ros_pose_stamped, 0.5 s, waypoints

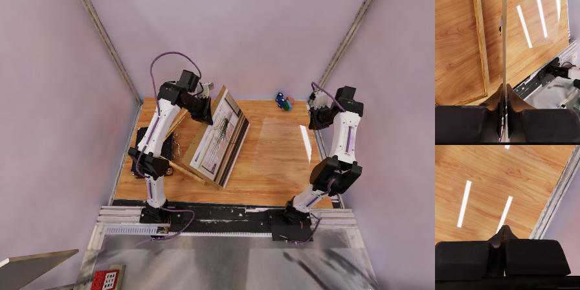R 364 -400 239, 53 20 -83, 33 -94 -1, 0. L 339 64 305, 24 -59 -77, -42 -78 46, 4. Camera -167 14 959, 51 2 -86, 1 -100 -2
right_pose: {position: {x: 0.3642, y: -0.4000, z: 0.2386}, orientation: {x: -0.942, y: -0.161, z: -0.289, w: 0.054}}
right_gripper: {position: 0.0000}
left_pose: {position: {x: 0.3394, y: 0.0642, z: 0.3046}, orientation: {x: 0.926, y: -0.170, z: 0.182, w: 0.282}}
left_gripper: {position: 0.0039}

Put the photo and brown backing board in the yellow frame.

right_pose: {position: {x: 0.3645, y: -0.4000, z: 0.2385}, orientation: {x: -0.942, y: -0.161, z: -0.289, w: 0.054}}
left_pose: {position: {x: 0.3260, y: 0.0722, z: 0.2746}, orientation: {x: 0.947, y: -0.160, z: 0.109, w: 0.256}}
left_gripper: {position: 0.0000}
